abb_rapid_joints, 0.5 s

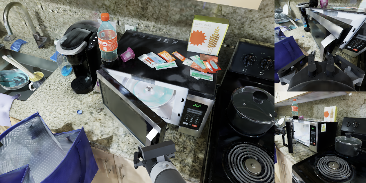R joints -210 -108 140 -151 -41 -54, 481 90 196, 65 49 -57, 60 -80 0, 40. Camera 148 1 859, 63 24 -74, 36 -93 0
MoveAbsJ [-210.3,-107.6,139.5,-150.7,-40.9,-53.9], vmax, fine, tool0;
g_MoveTo 39.7;

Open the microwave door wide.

MoveAbsJ [-206.2,-114.1,145.2,-159.1,-46.5,-41.6], vmax, fine, tool0;
